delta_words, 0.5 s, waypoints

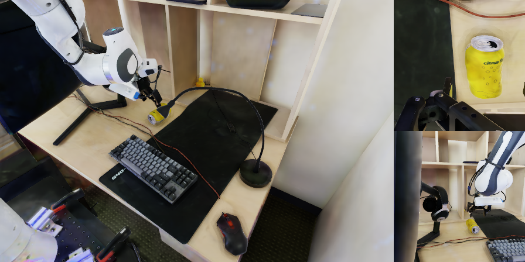R -201 514 797, 18 95 25, -80 -1 60, 87. Camera 635, 0 65 76, 100 0 0

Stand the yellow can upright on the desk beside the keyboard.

R right 4 down 31 away 20 tipaway 2 ccw 2 tipright 2
